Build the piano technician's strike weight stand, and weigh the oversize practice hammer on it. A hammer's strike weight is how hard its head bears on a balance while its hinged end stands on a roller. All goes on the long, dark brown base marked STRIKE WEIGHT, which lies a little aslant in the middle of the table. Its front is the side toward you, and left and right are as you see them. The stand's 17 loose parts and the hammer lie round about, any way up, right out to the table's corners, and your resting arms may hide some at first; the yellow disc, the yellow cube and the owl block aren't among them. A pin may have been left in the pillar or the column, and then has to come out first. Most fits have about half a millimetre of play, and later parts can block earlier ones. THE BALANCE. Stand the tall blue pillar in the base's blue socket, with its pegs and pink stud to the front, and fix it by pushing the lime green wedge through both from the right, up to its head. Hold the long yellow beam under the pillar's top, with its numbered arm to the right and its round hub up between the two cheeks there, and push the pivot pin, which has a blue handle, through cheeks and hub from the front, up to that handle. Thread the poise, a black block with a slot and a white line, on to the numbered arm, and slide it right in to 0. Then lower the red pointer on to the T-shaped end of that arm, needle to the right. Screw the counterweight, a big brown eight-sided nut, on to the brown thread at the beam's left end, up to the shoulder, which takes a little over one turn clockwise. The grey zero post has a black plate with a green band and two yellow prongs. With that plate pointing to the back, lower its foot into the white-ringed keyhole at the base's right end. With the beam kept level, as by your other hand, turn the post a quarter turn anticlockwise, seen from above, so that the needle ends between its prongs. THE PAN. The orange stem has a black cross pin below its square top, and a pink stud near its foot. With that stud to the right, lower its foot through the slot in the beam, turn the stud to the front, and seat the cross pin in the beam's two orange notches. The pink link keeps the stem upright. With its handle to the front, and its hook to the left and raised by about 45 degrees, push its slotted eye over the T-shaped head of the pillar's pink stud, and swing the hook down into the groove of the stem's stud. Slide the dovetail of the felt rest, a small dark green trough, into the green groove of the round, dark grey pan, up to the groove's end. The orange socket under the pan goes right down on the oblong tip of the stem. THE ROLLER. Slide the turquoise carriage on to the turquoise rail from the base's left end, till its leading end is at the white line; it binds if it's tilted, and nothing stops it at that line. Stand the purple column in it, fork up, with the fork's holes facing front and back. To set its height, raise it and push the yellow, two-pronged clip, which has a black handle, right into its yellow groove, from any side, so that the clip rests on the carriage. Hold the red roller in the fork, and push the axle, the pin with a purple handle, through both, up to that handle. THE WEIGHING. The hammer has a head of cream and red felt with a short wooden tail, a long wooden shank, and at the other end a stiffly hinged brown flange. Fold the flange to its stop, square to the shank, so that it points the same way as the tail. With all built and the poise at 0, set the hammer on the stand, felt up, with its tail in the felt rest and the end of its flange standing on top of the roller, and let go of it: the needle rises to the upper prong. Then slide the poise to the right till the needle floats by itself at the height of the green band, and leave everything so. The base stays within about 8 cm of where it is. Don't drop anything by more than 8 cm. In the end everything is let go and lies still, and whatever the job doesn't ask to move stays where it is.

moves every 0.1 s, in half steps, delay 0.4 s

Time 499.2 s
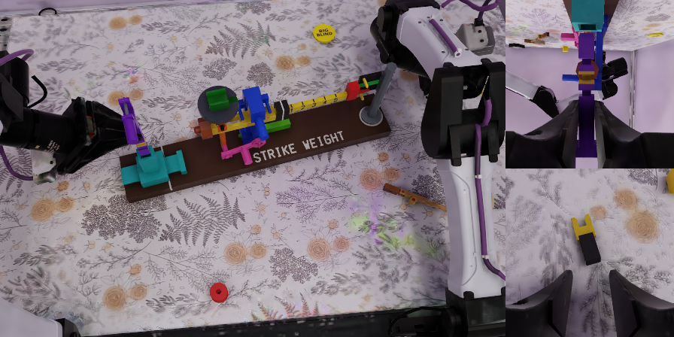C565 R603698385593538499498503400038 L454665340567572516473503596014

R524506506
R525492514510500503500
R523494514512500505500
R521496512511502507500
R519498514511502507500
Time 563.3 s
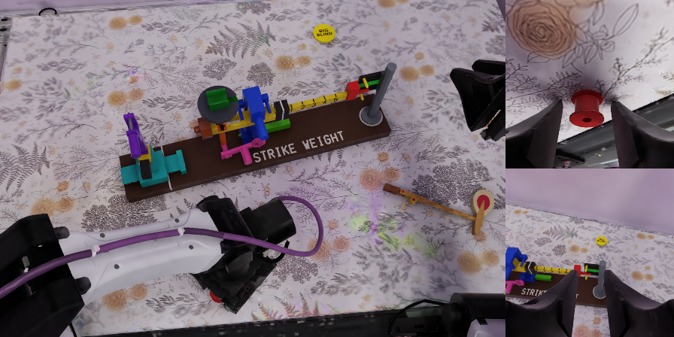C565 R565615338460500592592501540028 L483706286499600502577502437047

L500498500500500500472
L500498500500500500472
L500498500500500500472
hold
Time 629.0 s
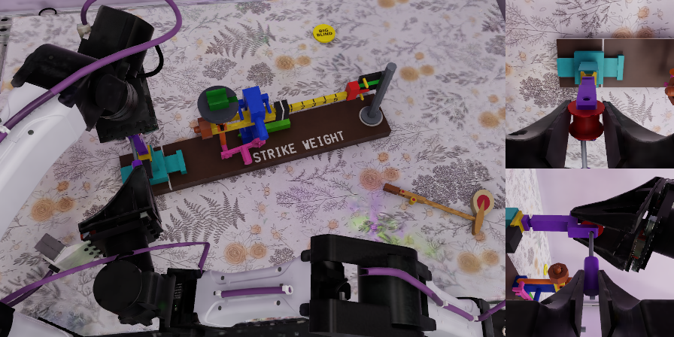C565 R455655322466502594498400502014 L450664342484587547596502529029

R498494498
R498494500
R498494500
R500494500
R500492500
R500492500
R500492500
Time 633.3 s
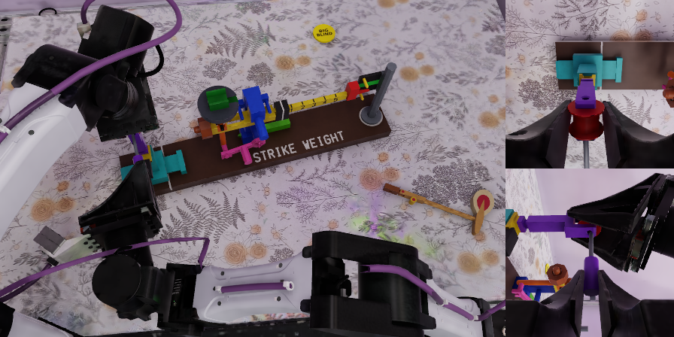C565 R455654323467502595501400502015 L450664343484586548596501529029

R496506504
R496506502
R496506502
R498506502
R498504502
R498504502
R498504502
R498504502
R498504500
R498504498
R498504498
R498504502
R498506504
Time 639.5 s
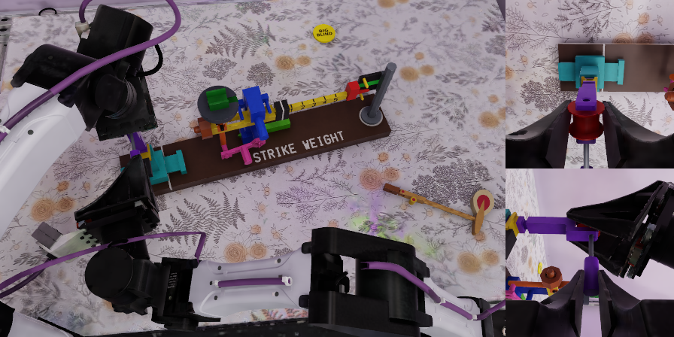C565 R454654325468503595496400502015 L450664343483586549595502530029

R498506500505494470490
R498506502505492468490
R498504502502494482490
R498504502498494496490
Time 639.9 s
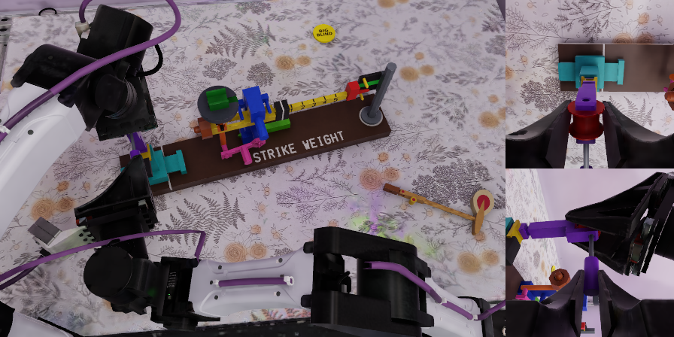C565 R454653325468503595506400505015 L450664343483586549595502530029

R498504502496494500490
R498504502496494500490
R498504502498494500490
R498504502498494498490
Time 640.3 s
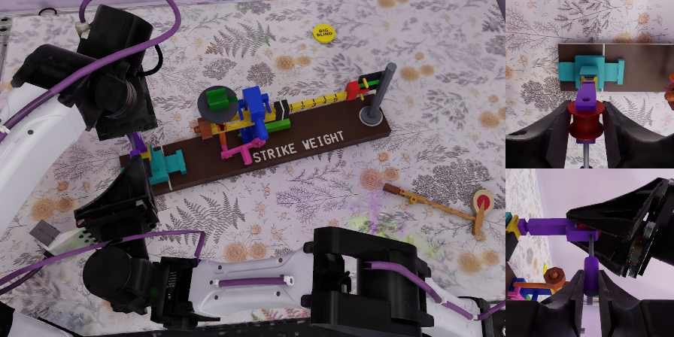C565 R454653325468504595499400503015 L450664343483586549595502530029

R498504502498494498490
R498504502498494498490
R498504502498494498490
R498504502498494498490
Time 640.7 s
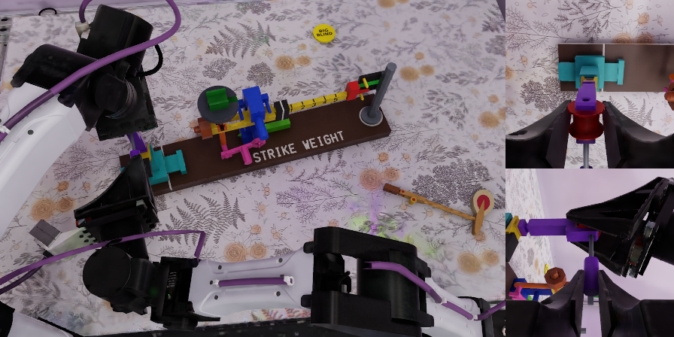C565 R454653325468504595500400504014 L450664343483586549595502530029

R498504502498494498490
R498504502498494498490
R498504502498494498490
R498504502498494498490
R498504502498494498490
R501504492498494498490
R501504484498494496490
R504504478498494496490
R506504472498494496490
R506504472498494496490
R509502469498494496490
R509502465498492496490
R509496469498492498490 L493498507
R509496471498494498490 L493498507
R508496475498494500490 L495498508
R506496478 L495498508
R506496478 L495498508
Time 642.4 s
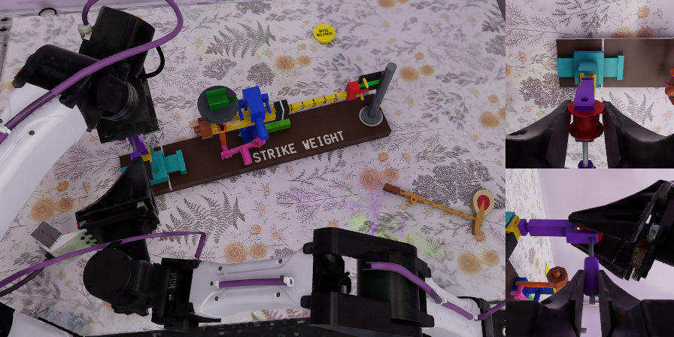C565 R454654325468504595499400504014 L450664342484587547596502528029

R506496478 L495498508
R506496478 L495498508
R506496478 L495498508
R506496478 L495498508
R506496480 L495498508
R505496484 L495498508
R503496488 L495498508
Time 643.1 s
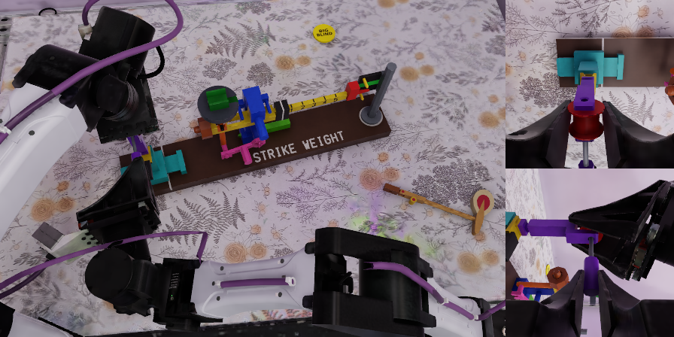C565 R454654325467504594499400504014 L450664342484587547596502528029

R503496490 L497498506
R503498492 L497498506
R503498494 L497498506
R502498496 L497498506
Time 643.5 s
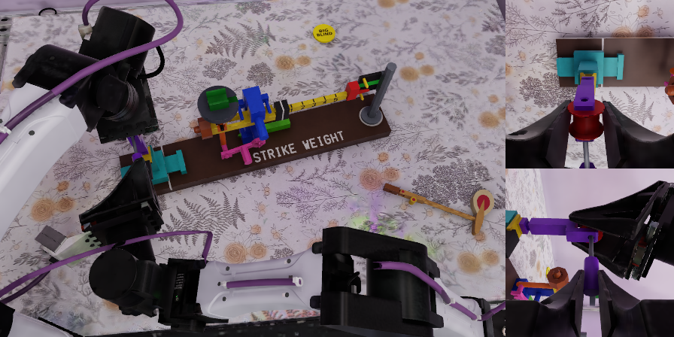C565 R455654324464506593498400505014 L451664342484587547596502528029

L499498506
L500498504
R502498504 L502498504
R502498504 L502498504
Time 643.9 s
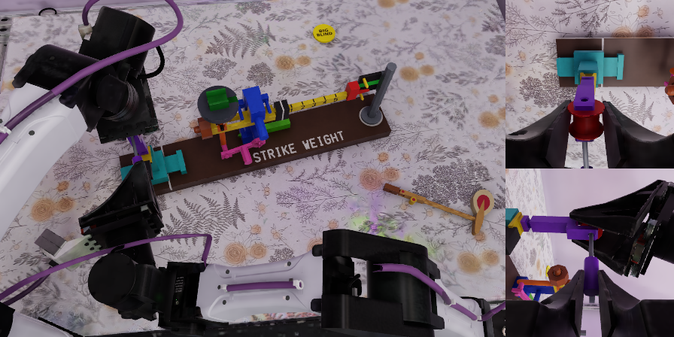C565 R455654323465506593498400505014 L451664342484587547596502528029

R502498504 L500500504
R502498504
R502498502
R502498502
hold
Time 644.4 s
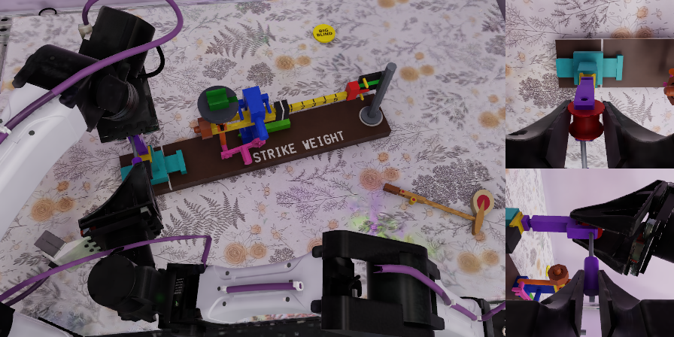C565 R455654323465506593498400505014 L451664342484587548596502528029

hold
R502498502 L496502500
R502500502 L494502499
R502502502502502502490 L494500499
R500502502 L496500500
R500504502504500502490 L496498500
R500508504
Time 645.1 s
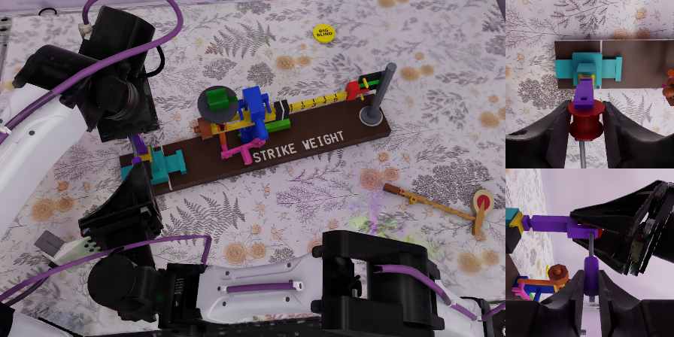C565 R455654323465506593498400505014 L451664342484586548596501528029

R500512504
R498514504502502498490
R498514504
R498516504
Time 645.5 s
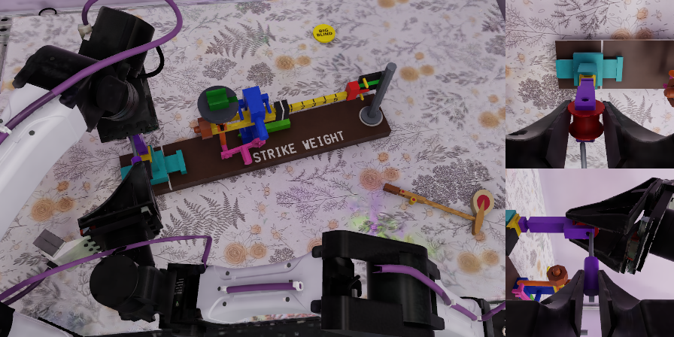C565 R455653323464504593501400504015 L450664342484586548596502529029

R498518504
R498520504501500494490
R498520504501500494490
R498520504
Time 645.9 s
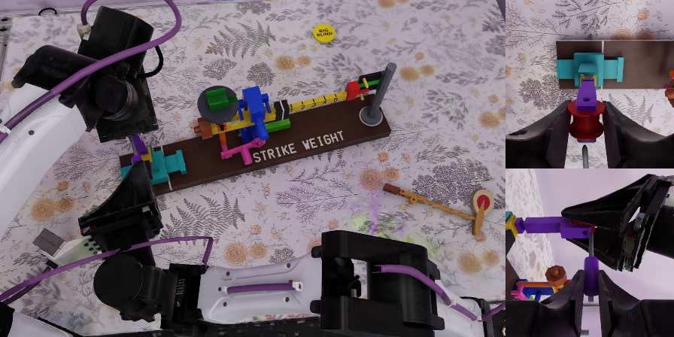C565 R455653323464502593503400504015 L450664342484586548596502529029

R498520504
R498520502
R498516502
R500508502
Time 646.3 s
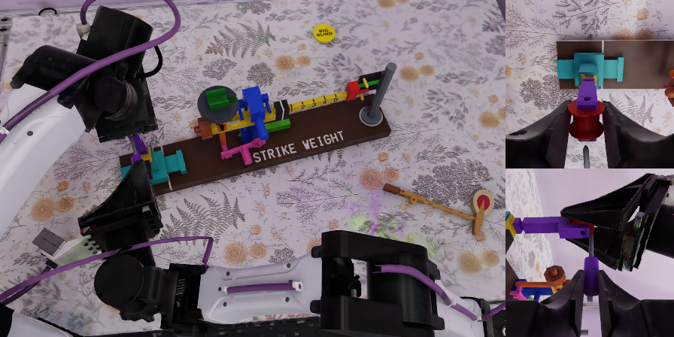C565 R455652323464502593503400503015 L450664342484586548596502529029

hold
hold
hold
hold
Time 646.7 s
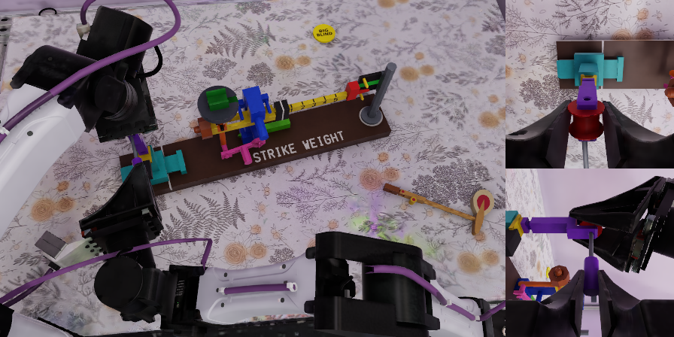C565 R455655323465503593500400503015 L450664342484586548596502529029

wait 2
R500498504
R497496506
R497496508
R497496510
R495496510
R495496508
R495496508
R495496508
R495496506
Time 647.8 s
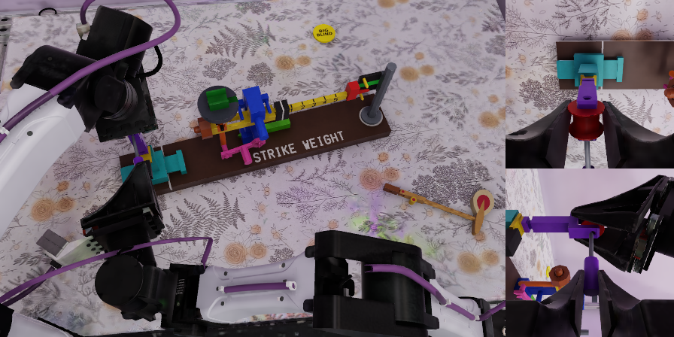C565 R455655323465503594500400503015 L450664342484586548596501529029

R495496506
R497496506
R497496506
R497496506
R498496504
R498498504
hold
R497500492
R497500488
R499500490
R499500494
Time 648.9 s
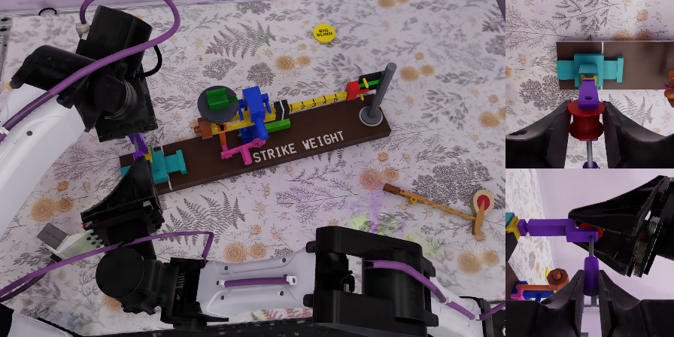C565 R455655325465503594500400503014 L450664342484586548596501529029

R498502498
R498502502
R498502504
R498502504
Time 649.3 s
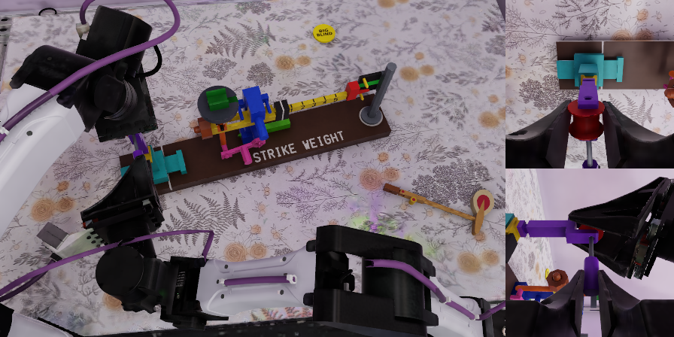C565 R455655326464503593500400503014 L450664342484586548596501529029

R497502506
R497502508
R497502512
R499502512
R499502510
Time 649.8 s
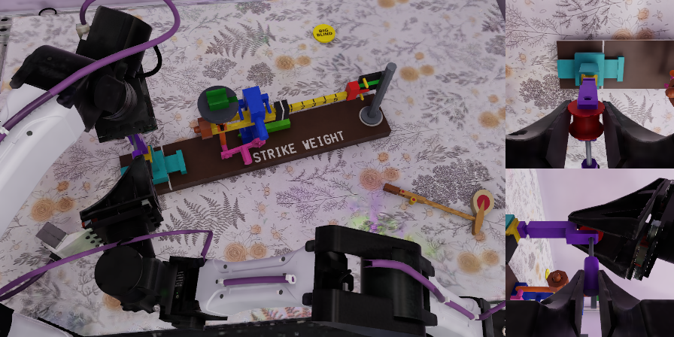C565 R455655326464503593500400503014 L450664342484586548596502529029

R499502510
R499502510
R499502510
R499502510
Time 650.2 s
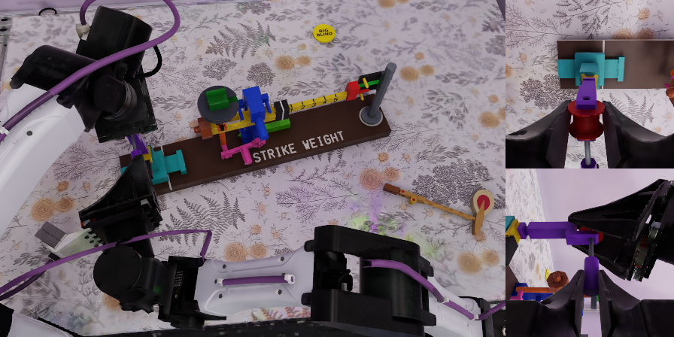C565 R454655326465503593500400503014 L450664342484586548596502529029

R499502510
R499502508
R501502506
R500502504
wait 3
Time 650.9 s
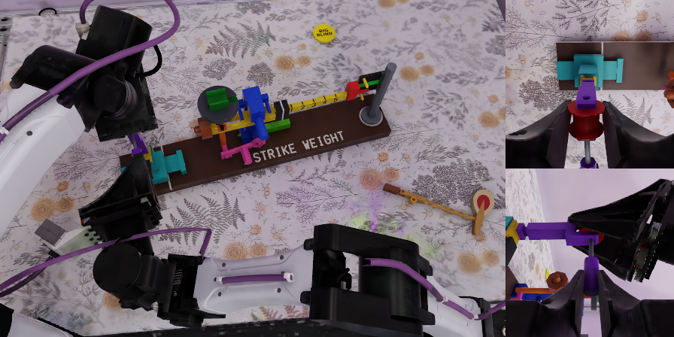C565 R454655327465503594500400503014 L450664343484586548596501529029

hold
R500502496
R500502496
hold
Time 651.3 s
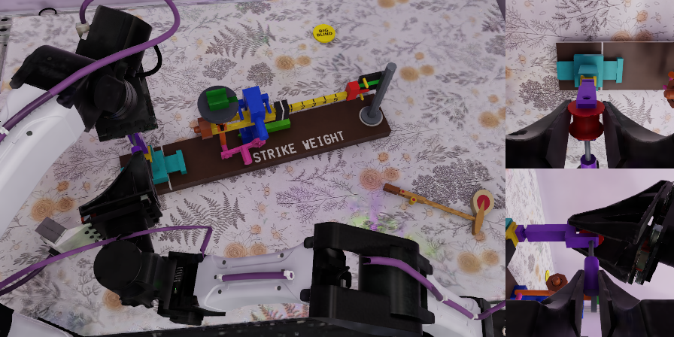C565 R454655327465503593500400503014 L450664343484586548596501529029

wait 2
R500502502
R497502508
R495502514
R494502518
R494500522
R496500524
R494500526500498498490
R494500526
R496500522
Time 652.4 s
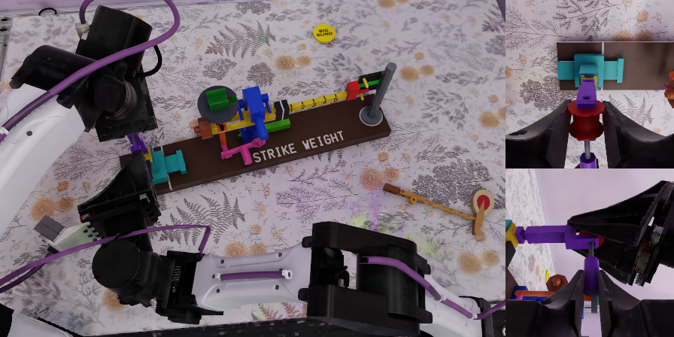C565 R454655328465503594501400503014 L450664343484586548596501529029

R496500518
R499500516
R499500514
R499500514
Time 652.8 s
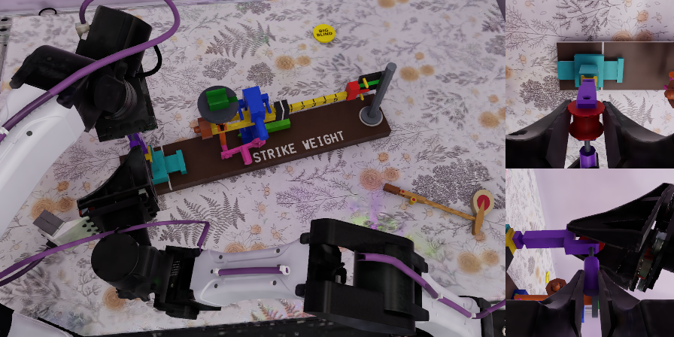C565 R453655330465502594502400503014 L450664343484586548596501529029

R499500514
R497500512
R499500512
R499500508
R499502506
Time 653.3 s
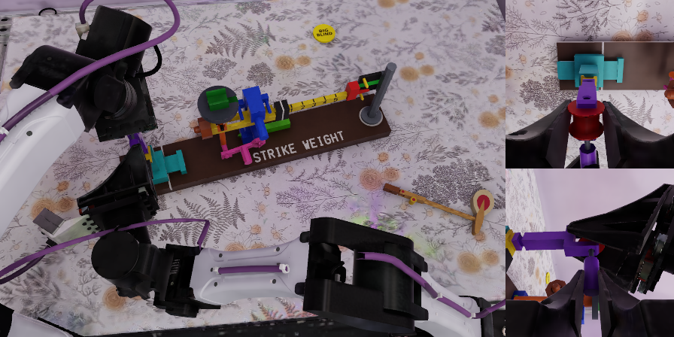C565 R453655330465502594502400503014 L450664343484586548596502529029

R502502504
R502500504
R502502504
R502502504
